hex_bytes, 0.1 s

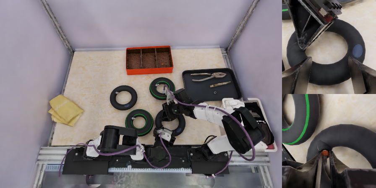R 92 930 353, -68 72 15, 66 50 56, 13. L 113 925 284, 48 10 87, 88 -2 -48, 65. Camera 979, -3 88 48, 100 4 0

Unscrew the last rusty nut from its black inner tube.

7F87EE8007FC7F456CFFF8008008008008008003B7
